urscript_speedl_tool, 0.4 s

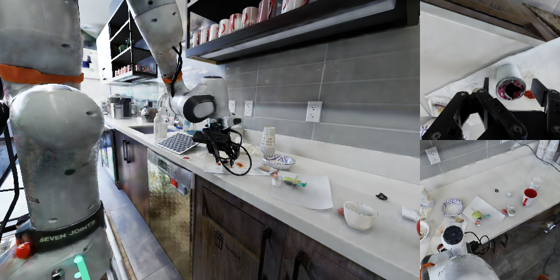R 71 241 679, 19 94 29, -84 0 54, 64. Camera 289, 1 21 98, 100 -3 0

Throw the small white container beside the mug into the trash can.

speedl(in_tool([0.001, 0.000, 0.004, 0.00, 0.00, 0.00]), a=5)
rq_move(67)
